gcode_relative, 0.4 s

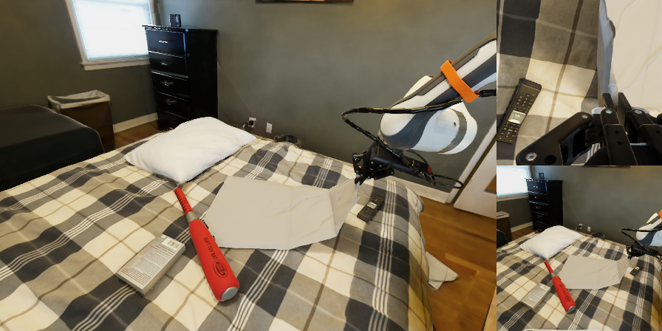R 500 -195 241, 28 -2 -96, 78 59 21, 9. Camera 262 491 648, 65 -56 -52, -63 -77 6

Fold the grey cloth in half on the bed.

G91 G1 X52.9 Y40.1 Z40.2 A4.0 B-5.9 C2.3 S0.0
